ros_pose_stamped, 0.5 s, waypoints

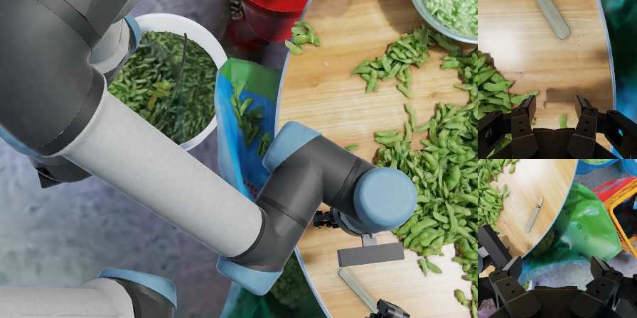R 331 -227 309, 0 -1 -100, -65 -76 0, 85. L 423 -55 50, 1 0 -100, -98 19 -1, 50. Camera 223 -82 1061, 6 18 -98, 95 -30 0
right_pose: {position: {x: 0.3309, y: -0.2272, z: 0.3089}, orientation: {x: 0.939, y: -0.345, z: 0.002, w: 0.003}}
right_gripper: {position: 0.0849}
left_pose: {position: {x: 0.4234, y: -0.0548, z: 0.0503}, orientation: {x: -0.637, y: 0.770, z: -0.003, w: 0.002}}
left_gripper: {position: 0.0499}

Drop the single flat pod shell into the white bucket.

left_pose: {position: {x: 0.4220, y: -0.0162, z: 0.0481}, orientation: {x: -0.637, y: 0.771, z: -0.001, w: -0.001}}
left_gripper: {position: 0.0208}
